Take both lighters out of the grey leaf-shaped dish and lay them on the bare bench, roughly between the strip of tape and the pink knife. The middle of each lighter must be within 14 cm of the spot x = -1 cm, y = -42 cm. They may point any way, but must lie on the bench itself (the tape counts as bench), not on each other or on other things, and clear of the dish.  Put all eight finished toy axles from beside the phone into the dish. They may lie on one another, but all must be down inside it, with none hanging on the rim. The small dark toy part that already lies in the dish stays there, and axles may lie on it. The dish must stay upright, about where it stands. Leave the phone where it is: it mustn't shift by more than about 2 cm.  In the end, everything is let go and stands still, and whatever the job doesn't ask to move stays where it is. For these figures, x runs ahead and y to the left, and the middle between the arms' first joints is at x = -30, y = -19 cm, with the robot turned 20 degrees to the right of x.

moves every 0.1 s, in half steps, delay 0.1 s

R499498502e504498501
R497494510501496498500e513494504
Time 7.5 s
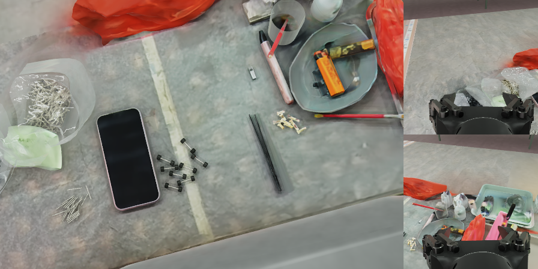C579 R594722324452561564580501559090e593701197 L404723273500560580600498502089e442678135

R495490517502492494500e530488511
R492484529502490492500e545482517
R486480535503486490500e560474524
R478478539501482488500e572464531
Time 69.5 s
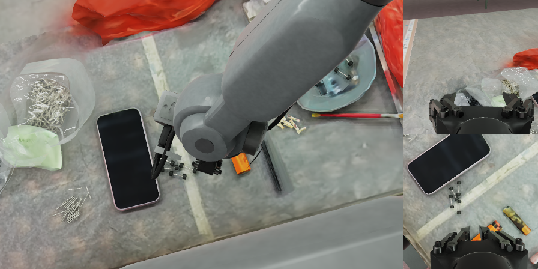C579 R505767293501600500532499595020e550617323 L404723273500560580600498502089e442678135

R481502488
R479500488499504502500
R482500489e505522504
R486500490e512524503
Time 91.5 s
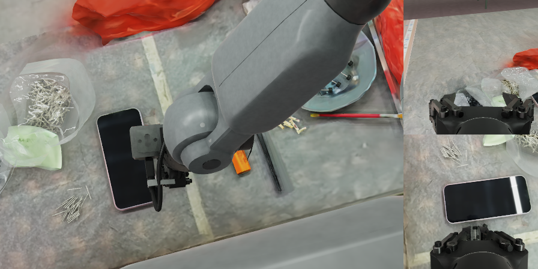C579 R484775289479598497486500599013e549630324 L404723273500560580600498502089e442678135

R499500502500500500491
R498500499500500500494
R500500500500500500494
R500500500500500500494
R500486500
R500470500
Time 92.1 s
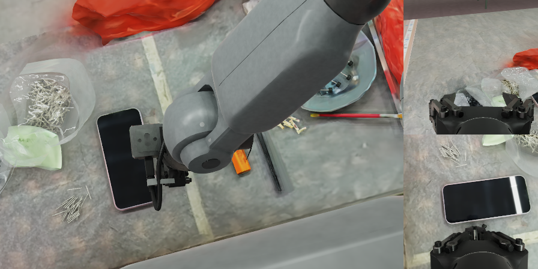C579 R484775289479598497486500599007e550630324 L404723273500560580600498502089e442678135

R498454501
R497448503
R497466503
R499486502
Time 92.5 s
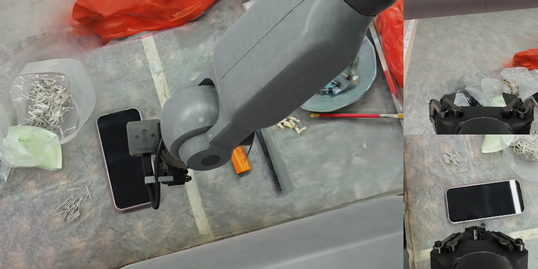C579 R484768289479598497486500599007e551625324 L404723273500560580600498502089e442678135

hold
hold
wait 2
R520500510499504498494
R540500520499506496494
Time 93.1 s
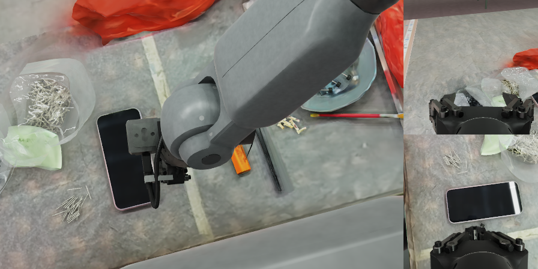C579 R484767289479598497487500599007e553623324 L404723273500560580600498502089e442678135

R558500531500510494494
R561498532500510494494
R563498535502510494494e523462494
R565498535502508494494e517458492
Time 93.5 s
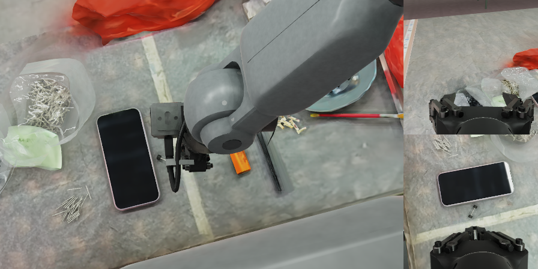C579 R494767295483598497493501600007e559620323 L404723273500560580600498502089e442678135

R565496534500508494494
R563496535500510494494
R563498535502510494494
R563498535502510494494e521470492
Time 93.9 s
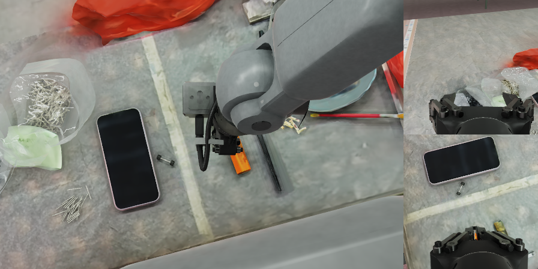C579 R507766301487599498499501600007e564614322 L404723273500560580600498502089e442678135

R563498533499510496494e517468490
R563496535500508494494
R564498539502510494494
R562498539502510494494
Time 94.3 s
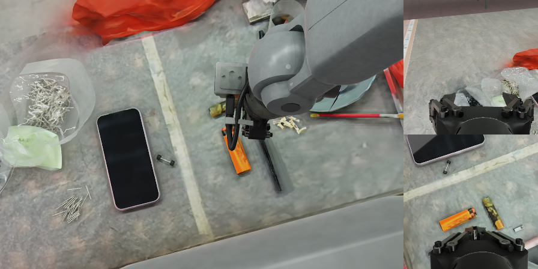C579 R519766307491600499505502600007e568609320 L404723273500560580600498502089e442678135

R562498537502510494494
R561498541502510494494
R560500544500510494494
R556502552502510494494e509484492
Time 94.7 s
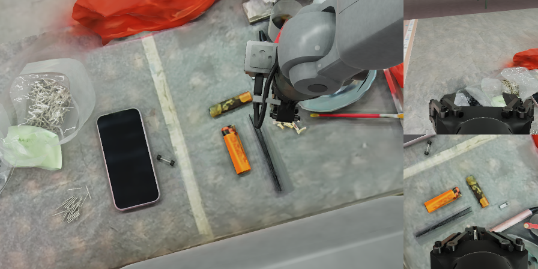C579 R530766312494600499510501599007e574606318 L404723273500560580600498502089e442678135

R550502558502510494494e499486496
R544502556502508494494
R526502541
R520506533501504496494
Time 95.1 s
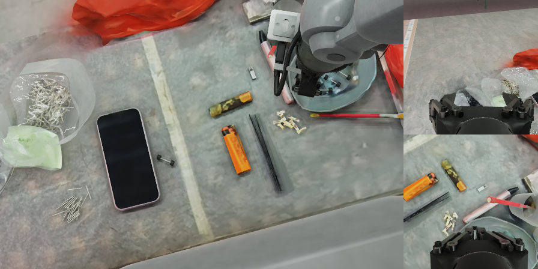C579 R540766323498600500517501598007e575604317 L404723273500560580600498502089e442678135

R520510533499506498494
R520510537501506496494
R516508523
R508514509
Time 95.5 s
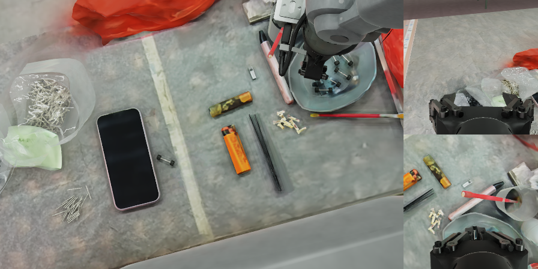C579 R543767329500600500520500598007e575605317 L404723273500560580600498502089e442678135

R503520503e483512508
R501520502e481512509
R503516503
R501514502
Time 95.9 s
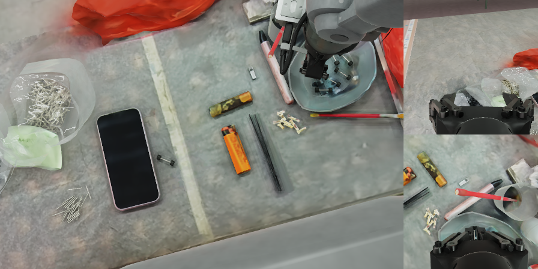C579 R544770330500600500521500598007e573607318 L404723273500560580600498502089e442678135

R501514502
R499514502
R499512502
R498508501
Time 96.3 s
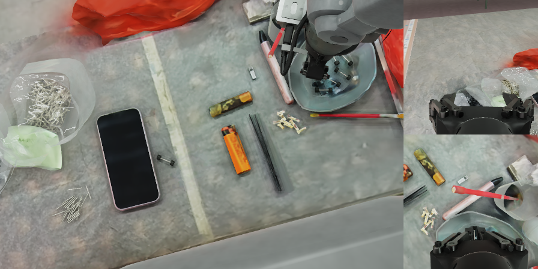C579 R545772330500600500521500598007e573609319 L404723273500560580600498502089e442678135

R497504503500500500514
R495502503500498500510
R496502501500498500507
hold
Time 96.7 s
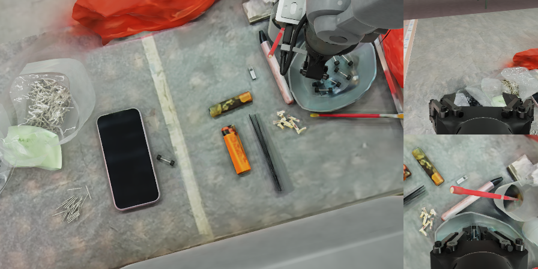C579 R545773331501600500521500598016e572609319 L404723273500560580600498502089e442678135

hold
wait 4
R499478498501502502500
R495454494501504504500
R486458475501506504500
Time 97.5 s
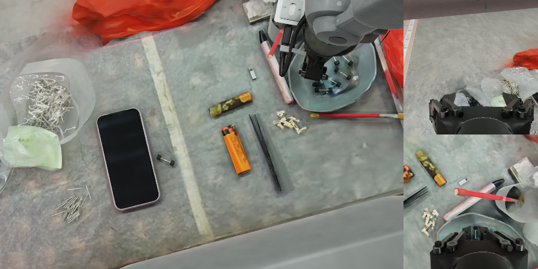C579 R544771330500600500521500598016e572608319 L404723273500560580600498502089e442678135

R478472454501508502500
R466486436499506504500
R458492438499504504500
R453496447501506504500
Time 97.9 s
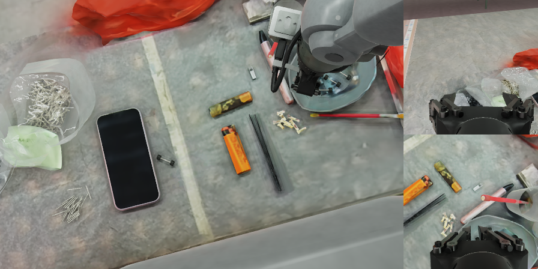C579 R539766322497600501525500597016e574604317 L404723273500560580600498502089e442678135

R449498446
R444500450499504504500
R440502456499504504500
R438504461501504504500
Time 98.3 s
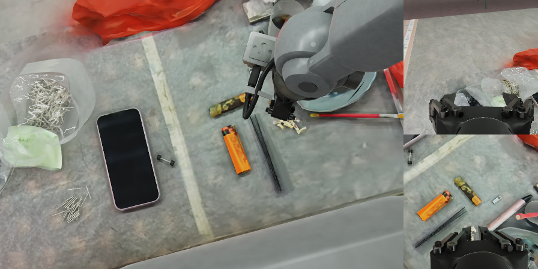C579 R529766313495600502529499596016e572607318 L404723273500560580600498502089e442678135

R436504461501504504500
R436504461
R436504461499502504500
R436504463499504504500
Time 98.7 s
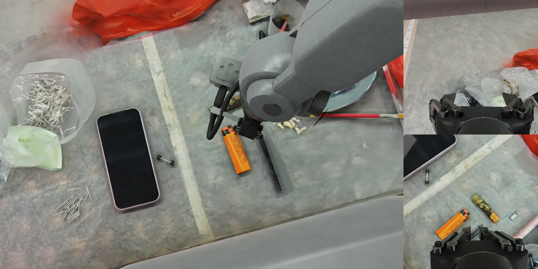C579 R516766307493600503533499595016e565611321 L404723273500560580600498502089e442678135

R438504461499504504500
R436504463501504504500
R438504463
R442504462499502502500
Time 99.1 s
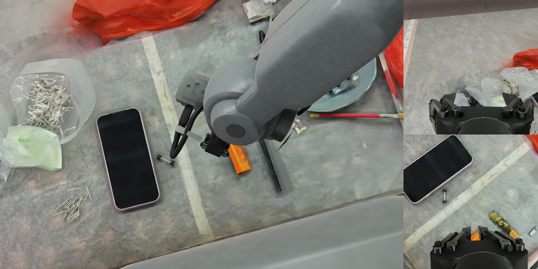C579 R504767300490599504536500593016e558616322 L404723273500560580600498502089e442678135

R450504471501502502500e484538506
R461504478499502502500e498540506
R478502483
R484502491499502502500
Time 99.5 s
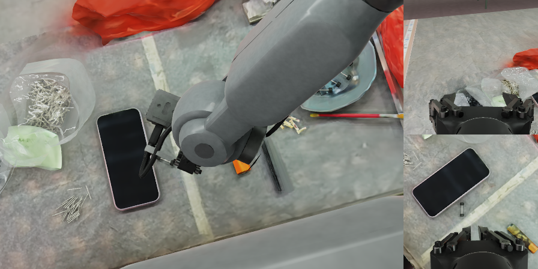C579 R495768295489599504537500593016e554622323 L404723273500560580600498502089e442678135

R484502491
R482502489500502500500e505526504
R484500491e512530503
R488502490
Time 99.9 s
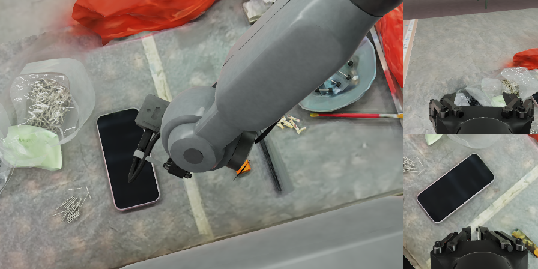C579 R491768294488599505538500592016e553625324 L404723273500560580600498502089e442678135

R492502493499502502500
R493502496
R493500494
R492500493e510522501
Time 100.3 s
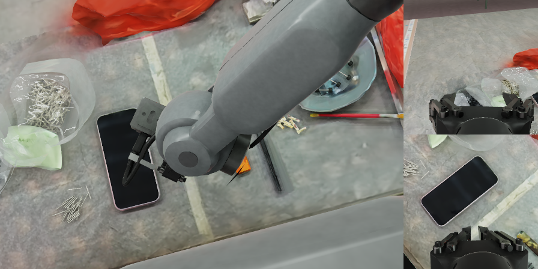C579 R489768293487599505539501592016e554628324 L404723273500560580600498502089e442678135

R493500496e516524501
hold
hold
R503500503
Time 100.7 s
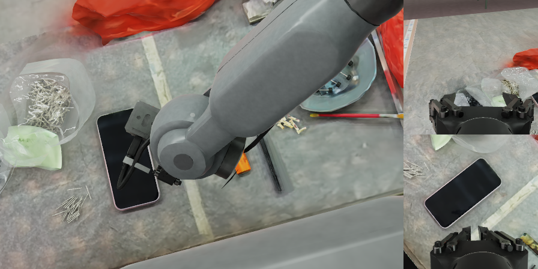C579 R488768292487599505539501592016e555631324 L404723273500560580600498502089e442678135

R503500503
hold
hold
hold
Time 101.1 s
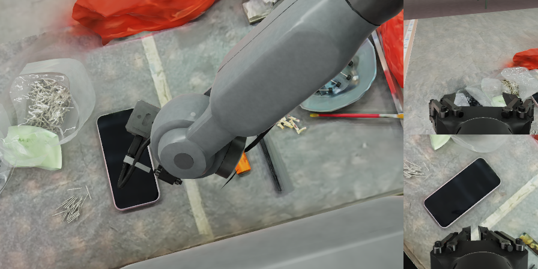C579 R488768292487599505539501592016e556631324 L404723273500560580600498502089e442678135

hold
R518500503
R535500508
R548500508
R543498508
R538498507
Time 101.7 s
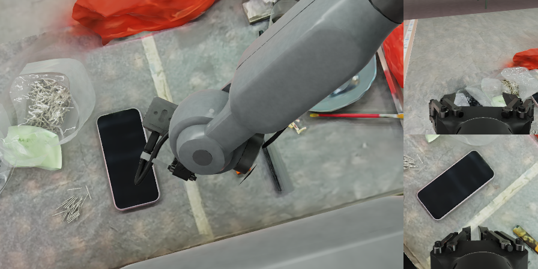C579 R493768293487599505539500592016e560630324 L404723273500560580600498502089e442678135

R524498503
R520498502
R516498501
R518500503
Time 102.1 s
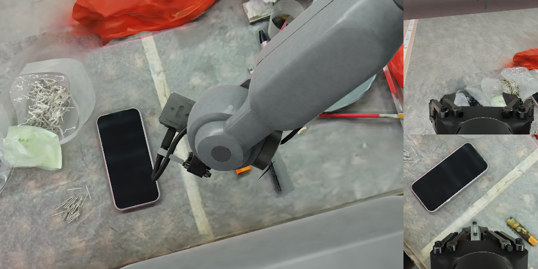C579 R499768295487599505539500592016e565628323 L404723273500560580600498502089e442678135

R515500500
R515500500
R513498500
R512498501
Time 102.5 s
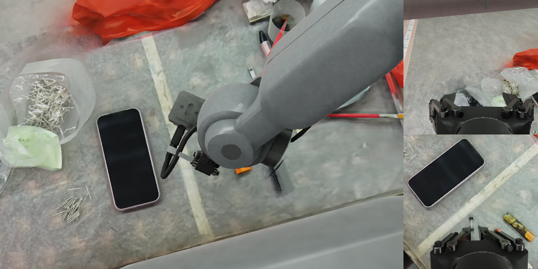C579 R502768295487599505539500592016e567628323 L404723273500560580600498502089e442678135

R510498501
R509500498
R505500497
R501500496
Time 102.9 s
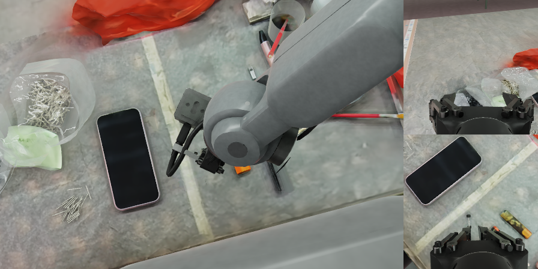C579 R503767296487599505539500592016e569627323 L404723273500560580600498502089e442678135

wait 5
R501514490500498500500
R503528482500494500500
R503536484
R500536494
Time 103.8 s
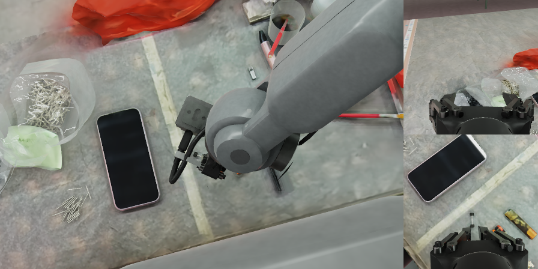C579 R504770294487599505537500593016e568629323 L404723273500560580600498502089e442678135

R496528499
R498520499
R498510499500500500484
R498504499500500500484
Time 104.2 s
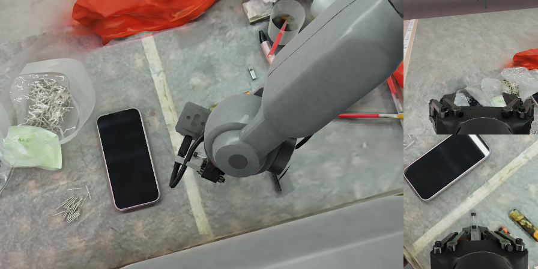C579 R504775293487599505537500593013e566633323 L404723273500560580600498502089e442678135

R498502499500500500491
R498502499500500500494
R498502499500500500494
R498502499500500500494
R500486500
R500472500
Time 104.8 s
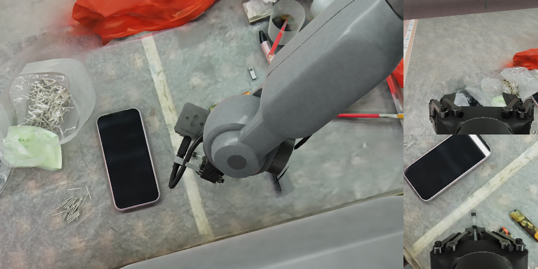C579 R503775293487599504537501593007e566632323 L404723273500560580600498502089e442678135

R499456502
R498448506
R498464506
R498484506
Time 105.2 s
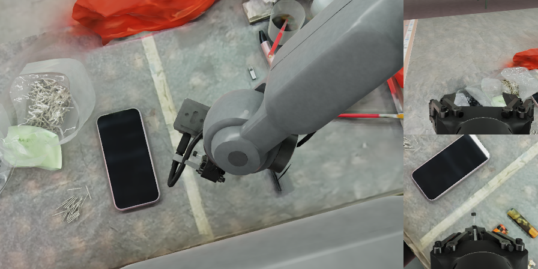C579 R503768293488599504536501593007e567628323 L404723273500560580600498502089e442678135

R501496502
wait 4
R519500514501496498494
R536498525501492498494
R551498538501492496494
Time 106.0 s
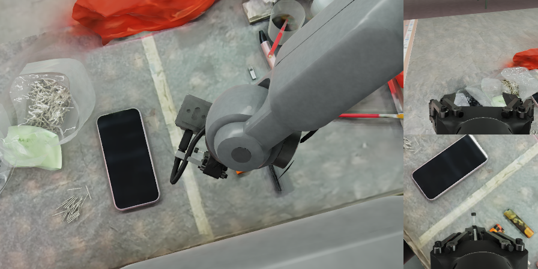C579 R505766294488599504534500594007e570625322 L404723273500560580600498502089e442678135

R559498542499492496494
R559498546499492496494e522452488
R561498549501494496494e514450487
R560496551501492496494
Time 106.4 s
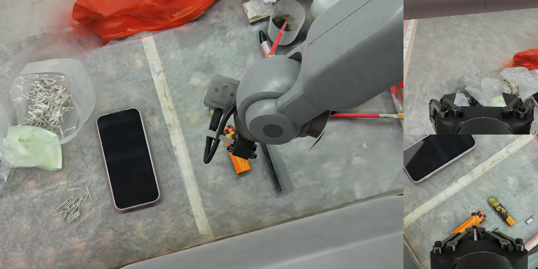C579 R516766301490599502528501596007e576618320 L404723273500560580600498502089e442678135

R559498548501492496494
R563498549502492494494
R562498545502492494494e501462490
R561500547501492496494e495462490
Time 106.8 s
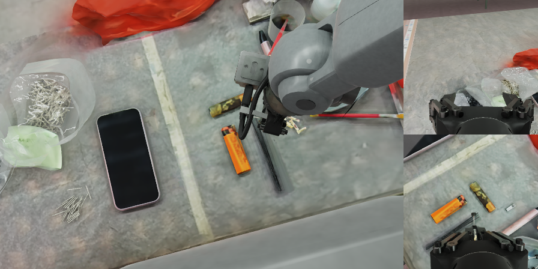C579 R527766309492600501521500598007e580611318 L404723273500560580600498502089e442678135

R561500549502490494494
R561500549500492494494
R558500546499492496494
R559502546501492496494
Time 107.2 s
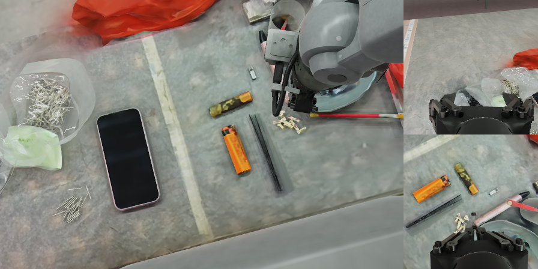C579 R538766317495600500514500599007e580606316 L404723273500560580600498502089e442678135

R560502544501492496494
R560502544501492496494
R558502544501492496494
R538502528
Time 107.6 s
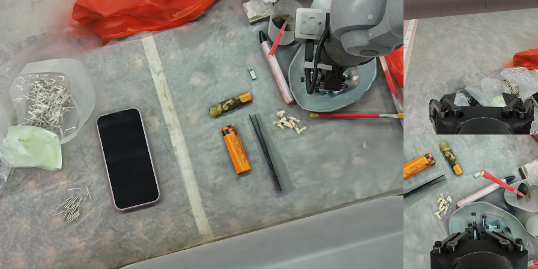C579 R549766325498600500508500600007e582604315 L404723273500560580600498502089e442678135

R533504524501496498494
R531506523499494498494
R536506527
R524504517501496498494
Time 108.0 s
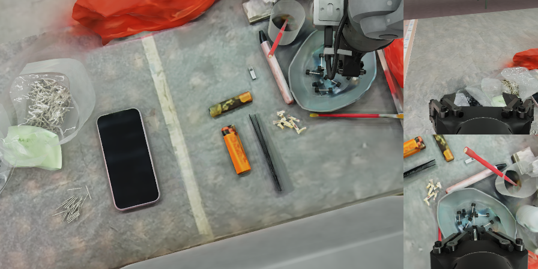C579 R556767331499600500504500600007e582603314 L404723273500560580600498502089e442678135

R516512509
R512518503
R510518503e512520503
R508514502e514518502
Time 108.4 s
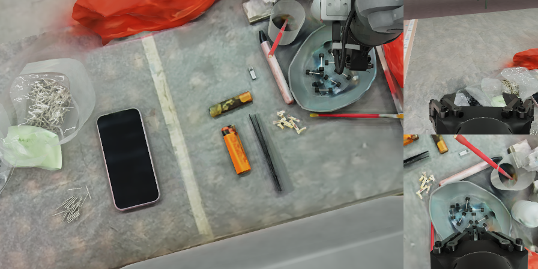C579 R559769333500600501503499600007e582605315 L404723273500560580600498502089e442678135

R506512502
R506512500
R504512501
R504512501
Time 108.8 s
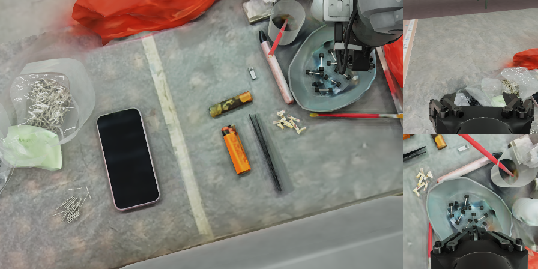C579 R560771333500600500503500600007e584607315 L404723273500560580600498502089e442678135

R502508501
R500506500498498499514
R500504500500498500510
R500502500500498500507e507506498
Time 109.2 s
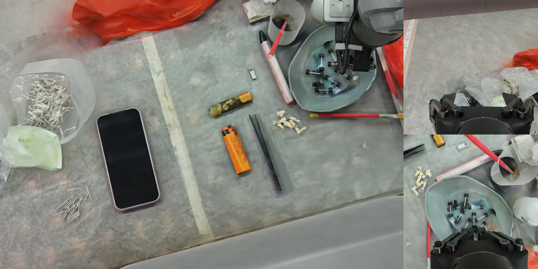C579 R561772334500600500503500600012e584608315 L404723273500560580600498502089e442678135

hold
hold
hold
hold
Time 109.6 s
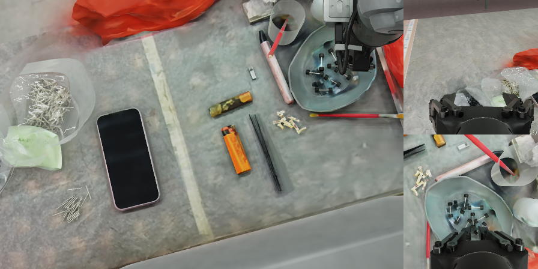C579 R560772333500600500502500600016e585608315 L404723273500560580600498502089e442678135

hold
R499474502
R499446502
R504418499502500501540
R511406491502500501540
R523408478502502501540
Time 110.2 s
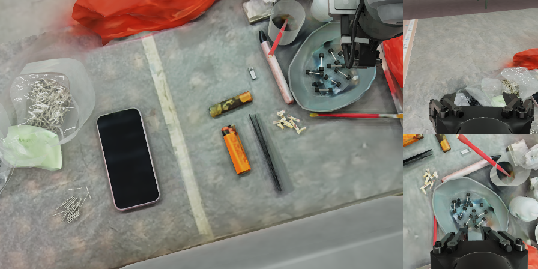C579 R561764333500600499502501600025e586601312 L404723273500560580600498502089e442678135

R530412467502502501540e567436426
R533426464500502500534e572452425
R522438469501502502521
R513466485501500502508
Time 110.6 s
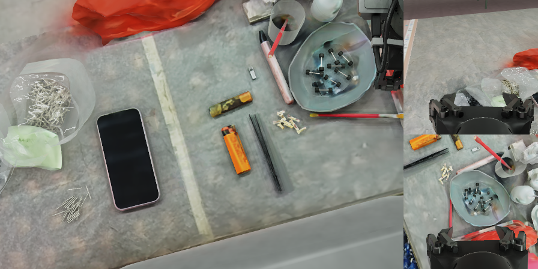C579 R567747326501600499502501600081e597588299 L404723273500560580600498502089e442678135

R504486495
hold
hold
hold
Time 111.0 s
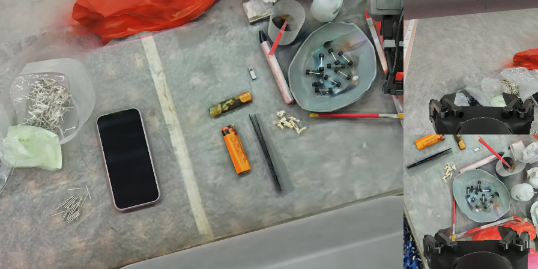C579 R568743324500600500502500600089e600585295 L404723273500560580600498502089e442678135

hold
hold
hold
hold
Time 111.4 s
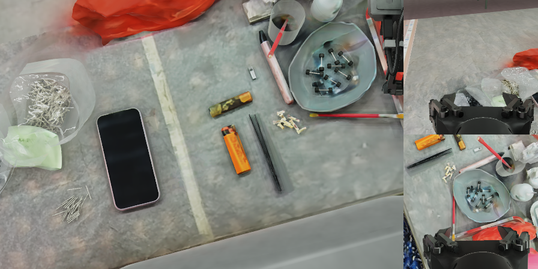C579 R568743324500600500502500600089e600585295 L404723273500560580600498502089e442678135

hold
hold
hold
hold
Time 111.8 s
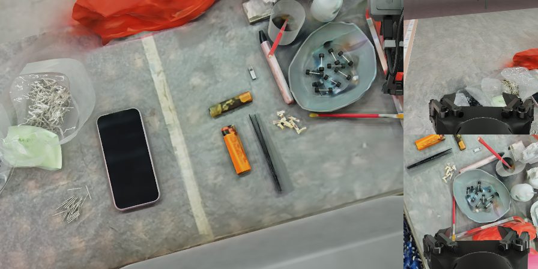C579 R568743324500600500502500600089e600585295 L404723273500560580600498502089e442678135

hold
hold
hold
hold
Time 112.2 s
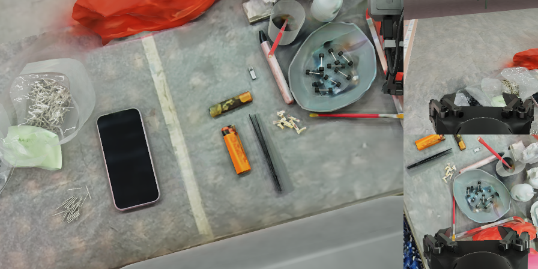C579 R568743324500600500502500600089e600585295 L404723273500560580600498502089e442678135

done
